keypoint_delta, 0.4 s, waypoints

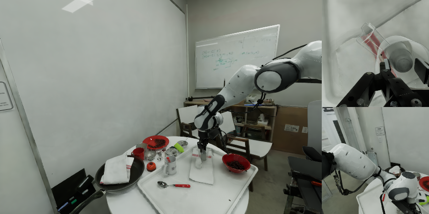R 275 562 841, 0 100 -1, -72 -1 -70, 40. Camera 647, -2 25 97, 100 6 0

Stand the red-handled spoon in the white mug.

R495433475492501510490499499
